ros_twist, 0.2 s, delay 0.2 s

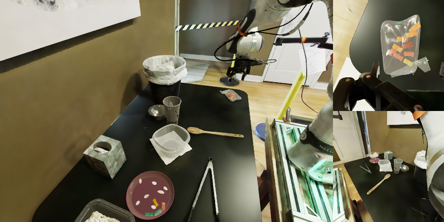R 307 -545 129, -1 -2 -100, 85 52 -1, 88. Camera 344 561 650, 33 -73 -60, -92 -39 -4

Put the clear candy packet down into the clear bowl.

twist: {linear: {x: 0.001, y: 0.003, z: 0.001}, angular: {x: 0.00, y: 0.00, z: 0.00}}
gripper: {position: 0.089}
